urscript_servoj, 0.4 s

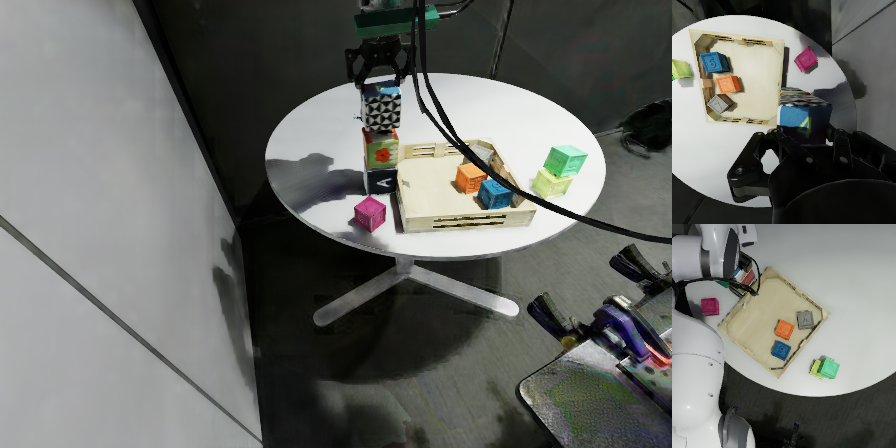R joints 17 48 -5 -63 4 111 33, 743 184 250, -1 0 -100, 34 94 0, 70. Camera 139 542 568, 66 -24 -71, -42 -90 -9
servoj([0.3000, 0.8297, -0.0904, -1.1042, 0.0703, 1.9339, 0.5683])
rq_move(51)

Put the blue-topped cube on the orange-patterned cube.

servoj([0.2989, 0.8445, -0.0882, -1.1349, 0.0742, 1.9783, 0.5643])
rq_move(169)
